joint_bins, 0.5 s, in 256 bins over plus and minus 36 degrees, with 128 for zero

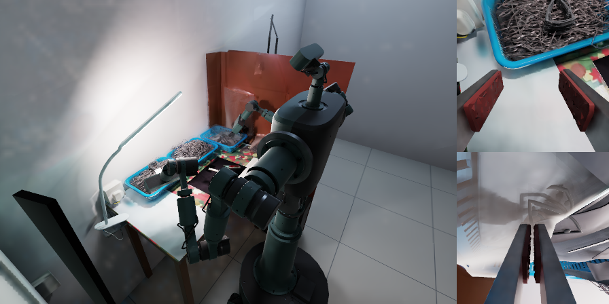R joints 137 -87 81 65 19 -80 -17, 603 -397 53, 48 22 -85, -43 90 -1, 2. L joints -100 -90 125 -128 6 97 -16, 499 283 147, 61 -19 -77, -29 -96 0, 46. Camera -176 701 826, 48 -67 -56, -81 -59 0

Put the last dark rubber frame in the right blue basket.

128 128 128 132 127 126 130 49 128 128 128 128 128 128 128 134
